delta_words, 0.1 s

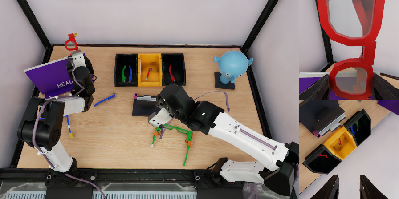R 54 712 413, -36 64 68, -75 -63 20, 25. L -314 742 634, -41 2 91, 91 3 41, 48. Camera 964, 1 87 50, 100 -1 0

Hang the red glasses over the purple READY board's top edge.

R tipaway 0 close 1 L left 1 down 10 away 5 tipaway 1 close 43
